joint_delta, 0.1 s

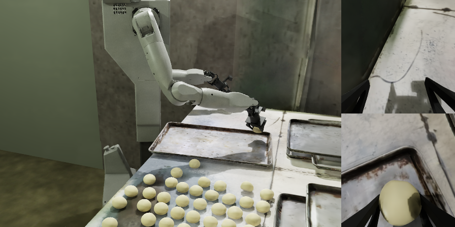R joints -22 -31 30 67 1 -33 45, 656 -247 71, 34 39 -86, 76 -65 0, 56. L joints -6 10 0 -97 0 40 1, 592 290 132, 77 6 -63, -4 -99 -14, 89. Torso joints -100. Base. Camera 68 -2170 881, 3 94 -34, 100 -3 0

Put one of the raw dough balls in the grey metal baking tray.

R476543517445507528485498 L500500500500500500500499 B500500501
